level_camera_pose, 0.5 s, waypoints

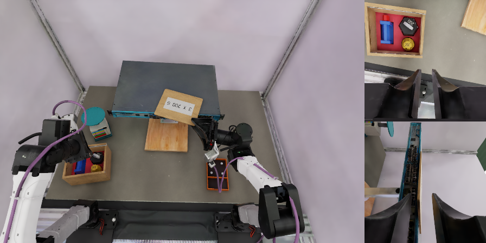R 62 660 445, -99 -5 16, 4 -100 -8, 35. L -335 692 330, -1 81 59, 95 -17 25, 19. Camera 964, 2 82 57, 100 -3 0
R516665361401495516504400492035 L416673333499581559595483525019

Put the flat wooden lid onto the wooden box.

R511666364402495520504400494034 L416673333499581559595483525018
